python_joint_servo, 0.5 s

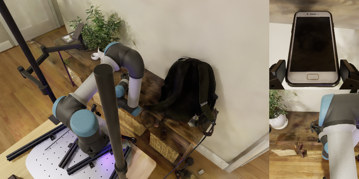R joints -179 -16 114 -261 -73 175, 606 216 423, 91 31 -28, -32 95 0, 69. Camera -146 -414 1378, 50 41 -76, 63 -78 0
arm.servo_j([-3.125, -0.280, 1.989, -4.557, -1.274, 3.053])
arm.gripper.move(0.069)

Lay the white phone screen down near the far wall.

arm.servo_j([-3.209, -0.357, 2.102, -4.401, -1.127, 2.917])
arm.gripper.move(0.029)
